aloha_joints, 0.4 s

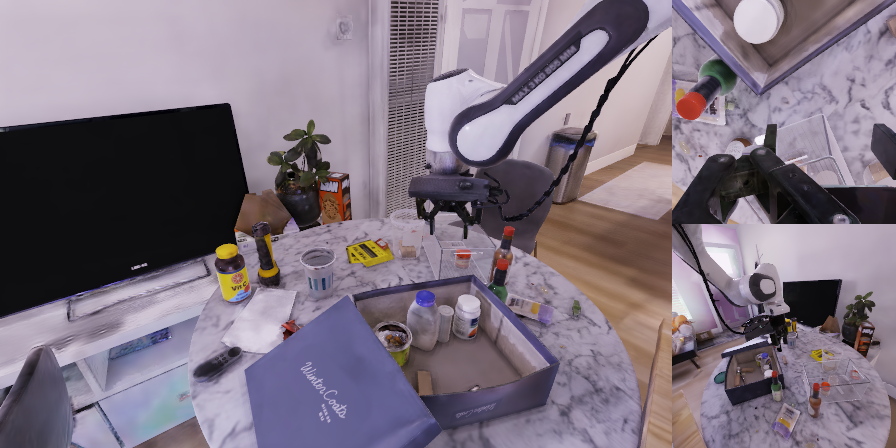R joints -8 10 5 -125 -14 134 79, 549 -54 229, -3 -16 -99, 95 30 -8, 70. Camera 249 586 600, 65 -61 -45, -70 -71 -5
[-0.136, 0.174, 0.094, -2.178, -0.249, 2.342, 1.384, 0.80]

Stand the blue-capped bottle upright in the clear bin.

[-0.115, 0.081, 0.172, -2.243, -0.109, 2.343, 1.127, 0.80]
